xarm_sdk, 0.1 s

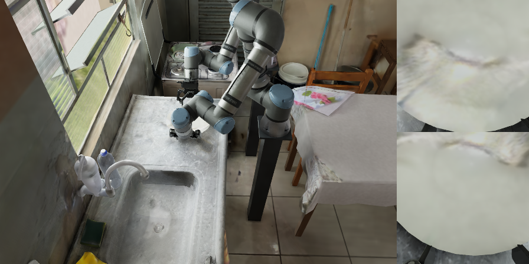R 440 201 13, 0 46 -89, 100 0 0, 87. L 441 414 12, 0 -46 -89, -100 0 0, 87. Camera 288 1430 1109, 6 -69 -72, -100 -8 -2
right.set_servo_cartesian([440.0, 200.9, 13.3, 179.9, -27.6, 90.0])
right.set_gripper_position(848)
left.set_servo_cartesian([441.0, 414.4, 12.3, -179.9, -27.6, -90.3])
left.set_gripper_position(846)

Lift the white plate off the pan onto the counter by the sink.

right.set_servo_cartesian([439.7, 193.1, 10.2, 179.8, -20.1, 90.1])
left.set_servo_cartesian([440.6, 421.9, 9.9, -180.0, -20.3, -90.3])
left.set_gripper_position(845)
